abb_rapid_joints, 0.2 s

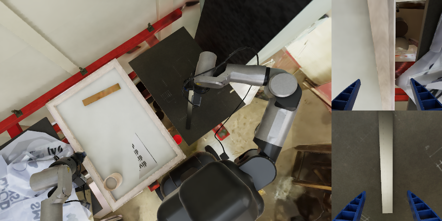R joints -94 -80 91 -100 79 -71 -8, 385 -286 95, -2 3 -100, 67 74 1, 60. L joints -87 87 -95 -88 -78 -56 72, 443 399 81, 20 0 -98, 0 100 0, 70. Camera 251 -8 1088, 13 -9 -99, -58 -82 0
T_ROB_R: MoveAbsJ [-93.5,-79.5,90.9,-100.1,78.6,-71.3,-8.2], vmax, fine, tool0;
T_ROB_R: g_MoveTo 59.6;
T_ROB_L: MoveAbsJ [-87.5,87.1,-95.0,-87.5,-78.4,-56.2,72.0], vmax, fine, tool0;
T_ROB_L: g_MoveTo 70.3;

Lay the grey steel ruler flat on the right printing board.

Stop;
